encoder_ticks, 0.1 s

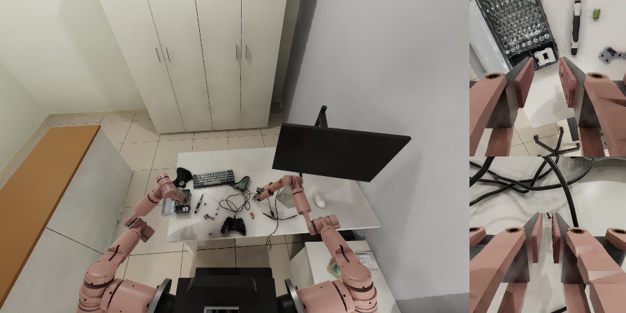R joints -41 81 87 -45 42 80 -64, 563 -151 29, 14 45 -88, 95 -31 0, 10. L joints -135 -82 120 -99 -36 119 -43, 474 297 135, 12 -3 -99, -25 -97 0, 28. Camera -53 -36 1205, 64 2 -77, 1 -100 -1
1583,2965,3042,1534,2531,2963,1316,10,511,1114,3414,922,1638,3402,1559,28

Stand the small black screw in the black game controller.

1598,2981,3042,1577,2518,2932,1303,9,511,1114,3414,922,1638,3402,1559,28
